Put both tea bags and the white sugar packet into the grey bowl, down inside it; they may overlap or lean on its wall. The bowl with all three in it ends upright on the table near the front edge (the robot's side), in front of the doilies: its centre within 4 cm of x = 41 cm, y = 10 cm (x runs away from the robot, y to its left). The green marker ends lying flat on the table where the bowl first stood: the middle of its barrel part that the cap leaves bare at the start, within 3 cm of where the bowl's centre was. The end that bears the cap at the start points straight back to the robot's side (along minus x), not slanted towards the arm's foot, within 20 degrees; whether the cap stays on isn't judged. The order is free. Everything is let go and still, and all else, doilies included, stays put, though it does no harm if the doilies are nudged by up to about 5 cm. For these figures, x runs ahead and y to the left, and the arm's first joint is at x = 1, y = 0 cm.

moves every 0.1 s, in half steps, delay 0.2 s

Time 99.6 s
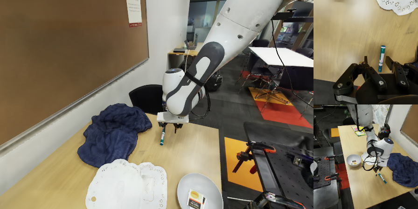C534 R516632380501600500401501516055e578483329

R454586543
R461564520
R466542505
R472528498
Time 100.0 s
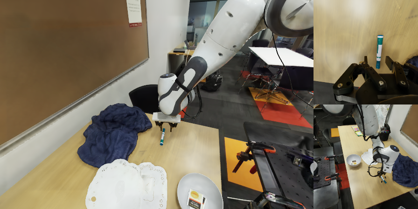C534 R513642389501600500402501519055e575494334

R475522495
R479520493
R485516493
R493510494
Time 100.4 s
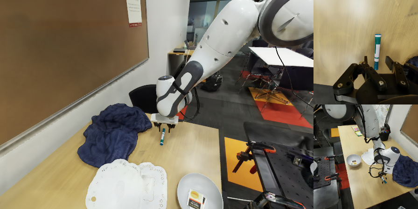C534 R510644389501600499402501519055e573497335

R498504500
hold
R503496503
R505496503
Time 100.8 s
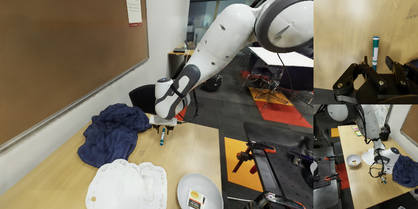C534 R509646388500600499402500518055e572499334

R505496503
R505496503
R506496501
R504496501
R504496499
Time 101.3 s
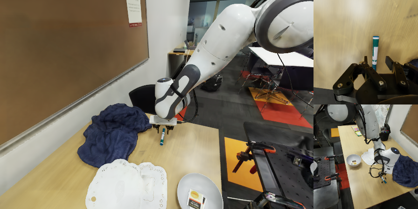C534 R509646389500600499402500518055e573499334

R502496498
R502496498
R503496497
R503496497
R503496497
R503498497
R503498497
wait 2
